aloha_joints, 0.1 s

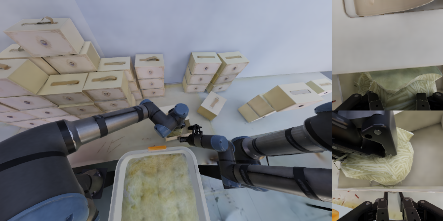R joints -9 -93 -156 11 78 73, 247 -126 67, 28 48 -83, 15 -88 -46, 21. L joints -139 -118 -94 -58 90 -55, 316 -87 78, 0 0 -100, 10 -100 0, 50. Camera 89 17 785, 49 -6 -87, -5 -100 4
[-2.422, -2.058, -1.642, -1.018, 1.571, -0.955, 0.57, -0.158, -1.614, -2.731, 0.194, 1.370, 1.267, 0.24]

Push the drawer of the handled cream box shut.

[-2.425, -2.078, -1.652, -0.987, 1.571, -0.959, 0.12, -0.158, -1.614, -2.731, 0.194, 1.370, 1.267, 0.00]
